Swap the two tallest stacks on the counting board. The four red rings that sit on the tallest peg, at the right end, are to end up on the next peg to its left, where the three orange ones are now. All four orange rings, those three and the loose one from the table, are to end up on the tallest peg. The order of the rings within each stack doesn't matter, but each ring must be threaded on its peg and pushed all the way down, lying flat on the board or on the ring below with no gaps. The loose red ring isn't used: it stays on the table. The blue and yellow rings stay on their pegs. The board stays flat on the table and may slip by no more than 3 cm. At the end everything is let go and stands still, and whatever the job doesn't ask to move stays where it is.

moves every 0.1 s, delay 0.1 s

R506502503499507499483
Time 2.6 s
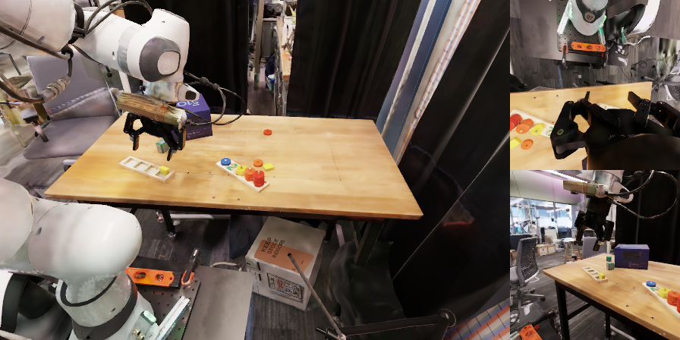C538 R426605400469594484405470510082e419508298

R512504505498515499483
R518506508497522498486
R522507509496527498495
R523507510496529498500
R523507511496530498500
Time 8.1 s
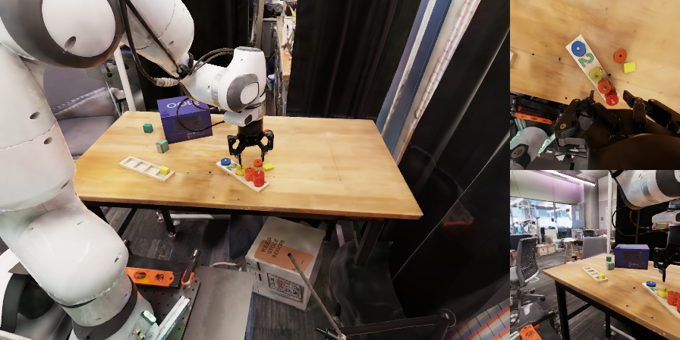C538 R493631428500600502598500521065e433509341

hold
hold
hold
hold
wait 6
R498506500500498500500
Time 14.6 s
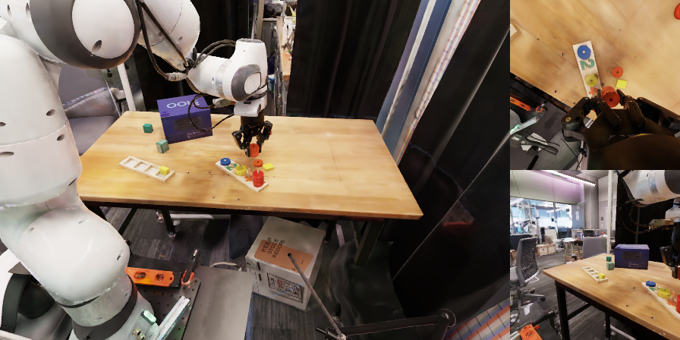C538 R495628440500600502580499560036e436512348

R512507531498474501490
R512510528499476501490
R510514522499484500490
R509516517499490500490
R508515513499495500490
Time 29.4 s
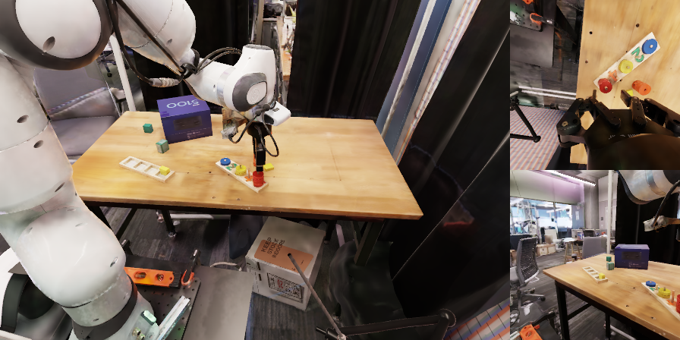C538 R498629422498600500491500600055e433508338

R499527501
R500530501
R500529502
R501522502
R501519502
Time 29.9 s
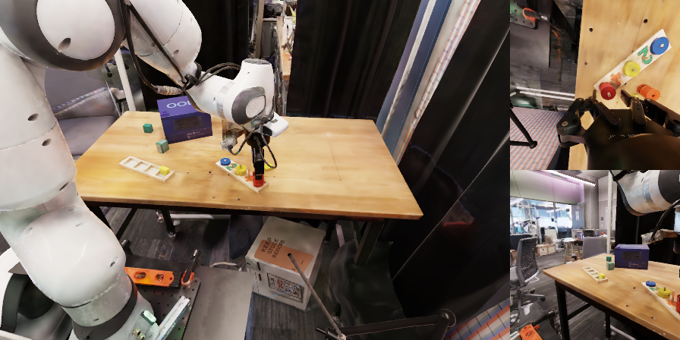C538 R498637421498600500491500600055e435509341

R502516502
R502515502
R501515501
R501512501
R501511501
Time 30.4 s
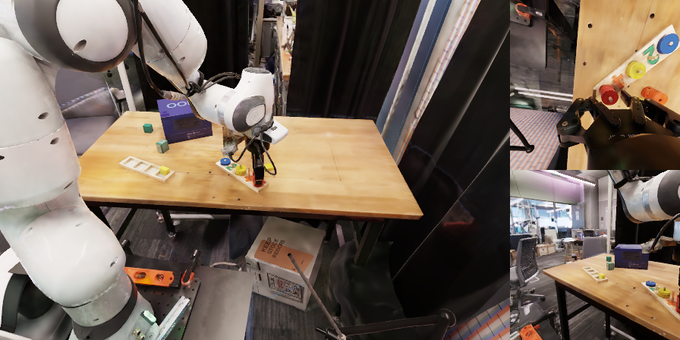C538 R498642422498600500491500600055e437511343

R502511501
R502512501
R502511501
R502509501
R502506501
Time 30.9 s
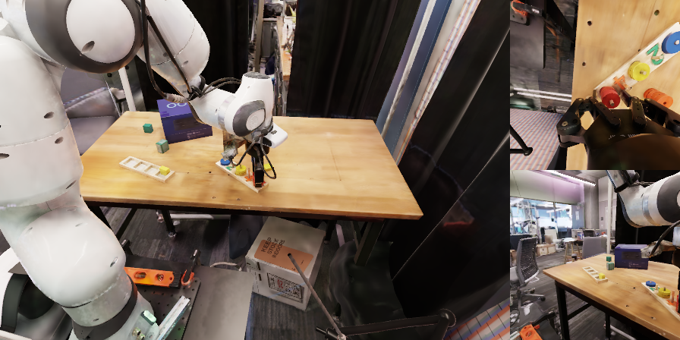C538 R497645422498600500491500600055e438511345

R502504501
R502503501
R502503501
R502502501
R502502501
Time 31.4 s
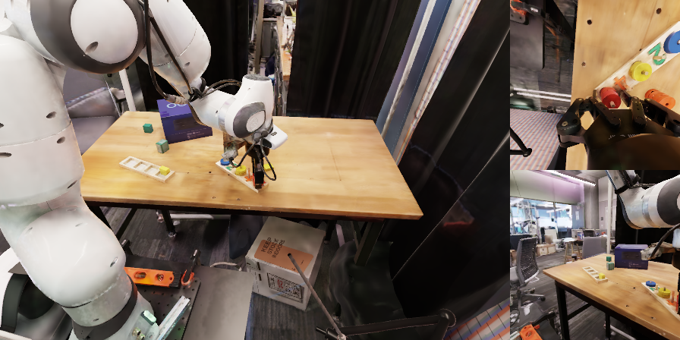C538 R498646422498600500491500600055e438511345

hold
hold
R500499502
R500499502
hold
hold
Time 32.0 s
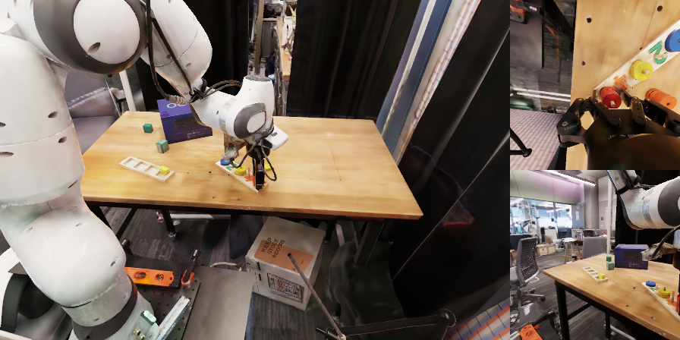C538 R498646422498600500491500600055e439512346

hold
R500500499500501500460
R500501499500501500460
R500501499500501500460
R500501499500500500460
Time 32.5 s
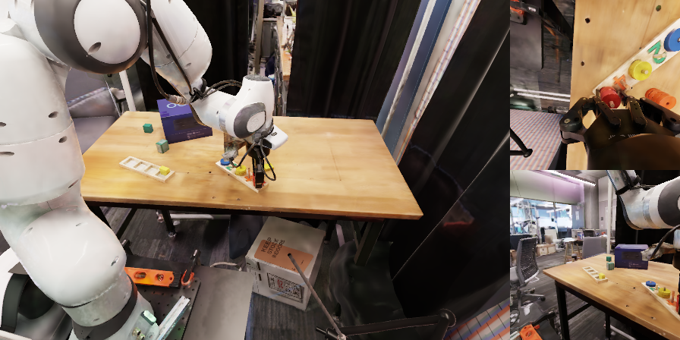C538 R498646422498600500493500600037e439512346

R500501499500500500463
R499501499500500500463
R498493499500500500463
R497485498
R497474498
R497464498
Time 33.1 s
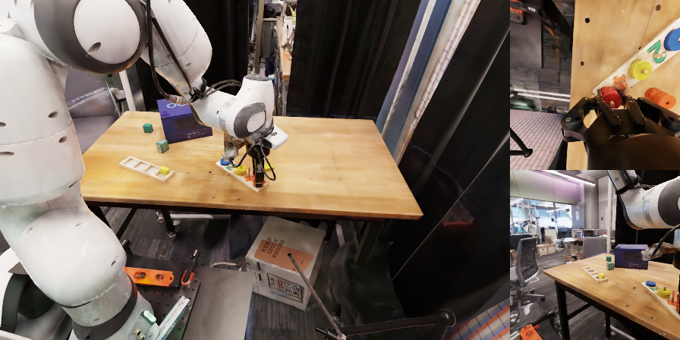C538 R498645422499600501493499600036e438511345

R496457497
R496454497
R495457497
R494461497
R492471499499505501490
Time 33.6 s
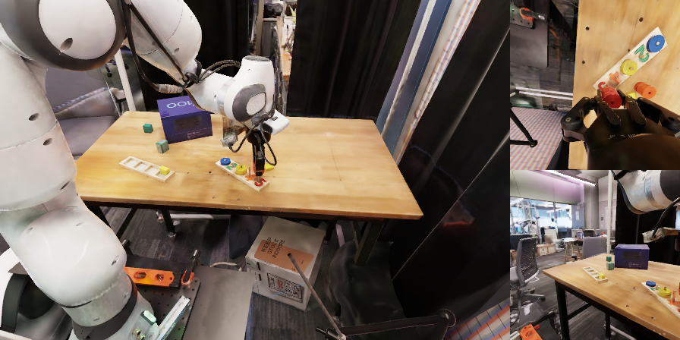C538 R498632423499600501492499600036e434509340

R490480500499510501490
R488487503499517501490
R487491504499522501490
R486493505499525501490
R486494506499526501490
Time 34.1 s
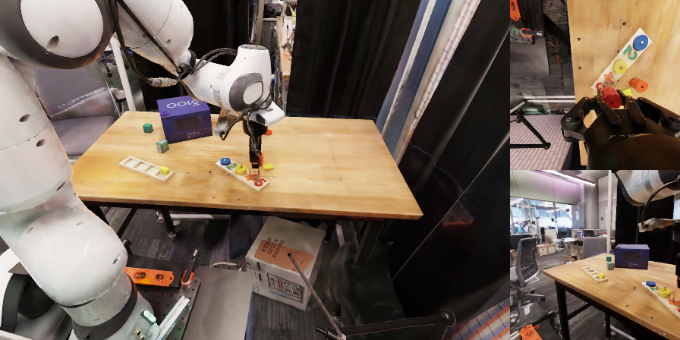C538 R496628425499600502513499599036e432508339

R487495506498526501490
R487497506498527501490
R489501506498521501490
R490504505499515501490
R492506505499509501490
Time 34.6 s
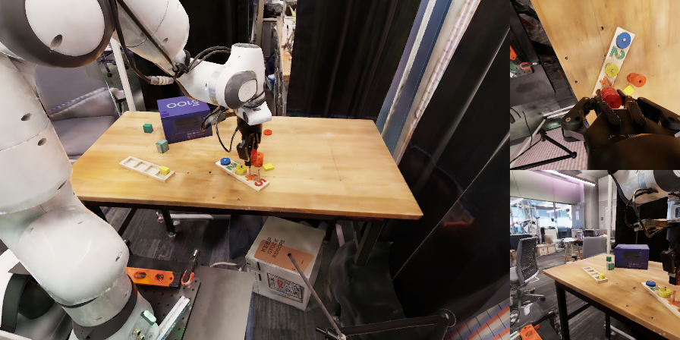C538 R492629428499600501542499591036e432508339

R495507503499505501490
R497508503
R498508503
R499508504
R499505504
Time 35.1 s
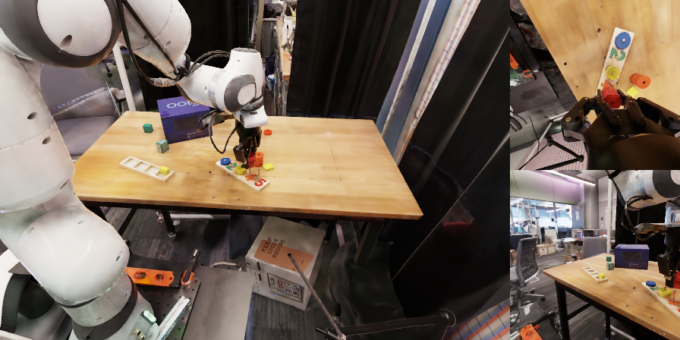C538 R491632428498600500546501589036e433509341

R499503504
R499500504
R499499504
R499498503
R499498503
R499498503
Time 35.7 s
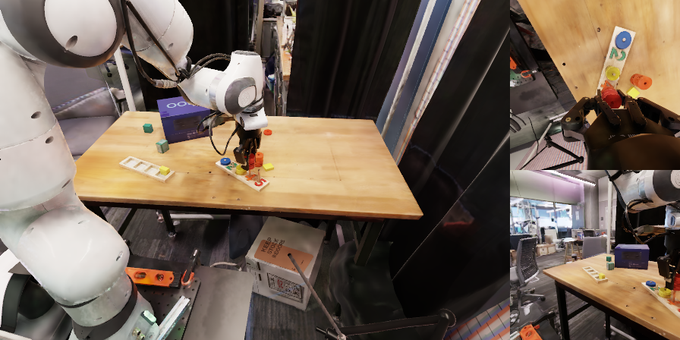C538 R491633428498600500546501589036e433509342

R499499502
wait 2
R501499499
R502499499
R502499499
R501500499
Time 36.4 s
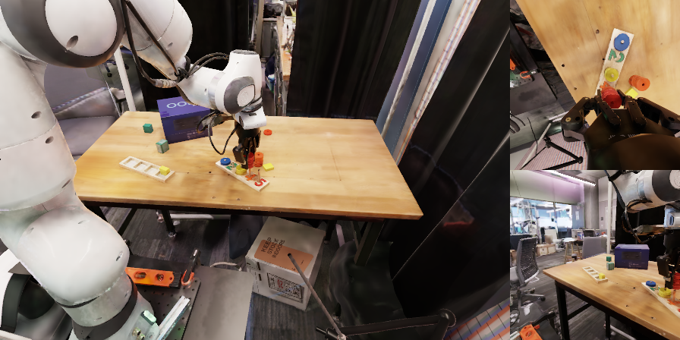C538 R491633429499600501546500589036e433509342

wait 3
R500502501
R502505502
R502506503
R502506503
R502505503
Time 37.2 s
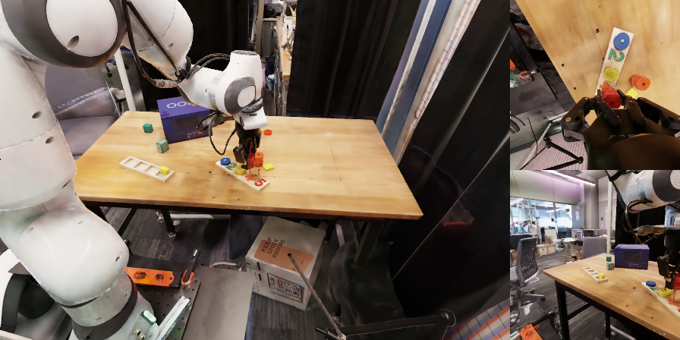C538 R491633429499600501546500589036e433509342

R502503502
R502502502
R502501502
R501501501
hold
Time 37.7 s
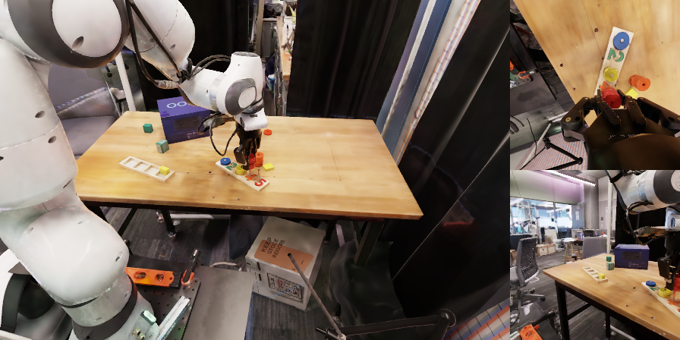C538 R491634430499600501546500589036e434510343

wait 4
R500501500
R500503500
R500503500
R500503499
hold
hold
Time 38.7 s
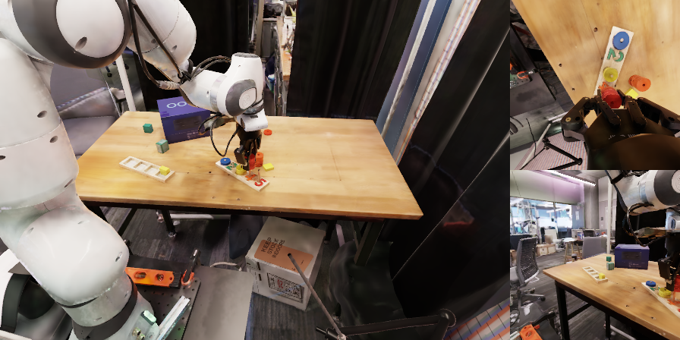C538 R491635430499600501546500589036e434510344

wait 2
R500503499
R500505499
R500505499
R499504499
R499502499
hold
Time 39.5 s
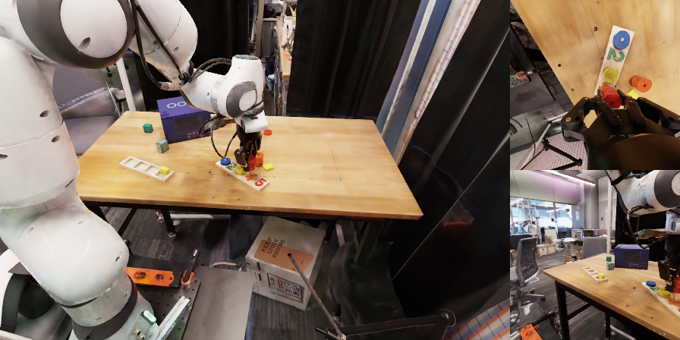C538 R491636430499600501546500589036e435510344

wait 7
R500503499
R500506499
R500507499
R500509499
R501510500
R501510500
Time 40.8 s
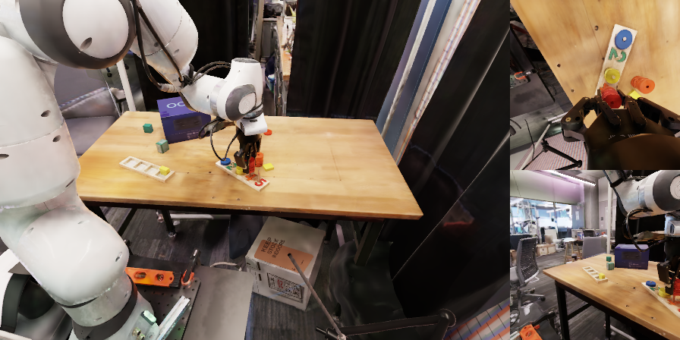C538 R491638429499600501546500589036e435511345

R501510500
R501511500
R501510501
R501510501
R501510501
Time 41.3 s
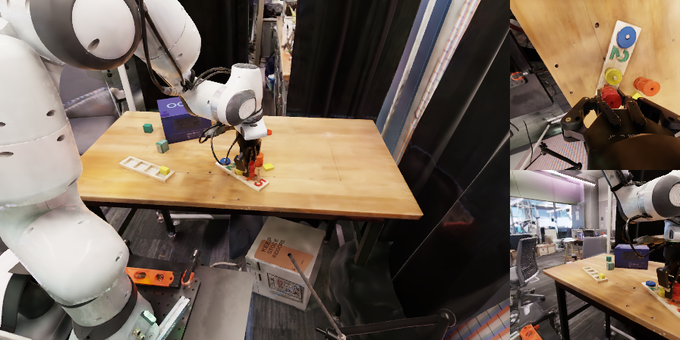C538 R491642429499600501546500589036e436511346

R501509500
R501510500
R501510500
R501509500
R501507501
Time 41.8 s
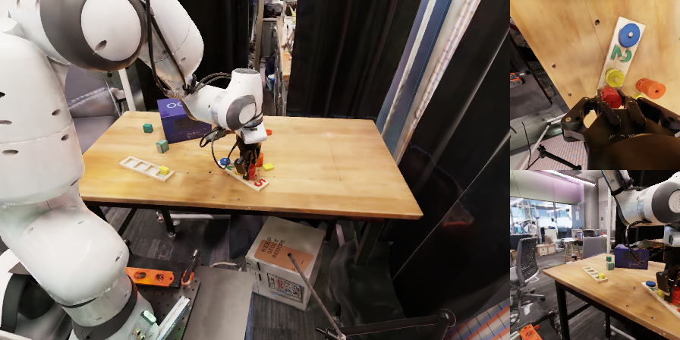C538 R491645429499600501546500589036e437512348

R501504501
R501502501
hold
hold
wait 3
R501500501500500500519
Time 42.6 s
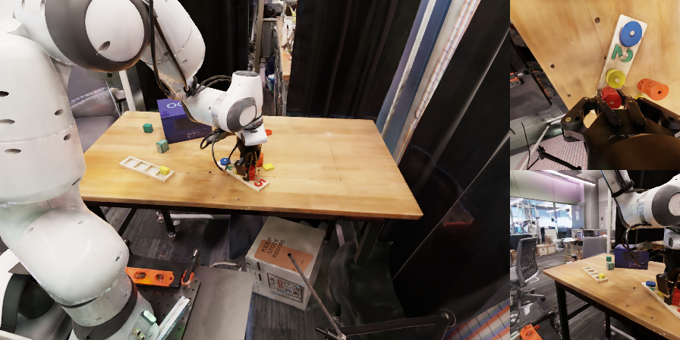C538 R491646429499600501546500589036e438512348

R501500501500500500519
R501500501500500500519
R500500501500500500513
hold
hold
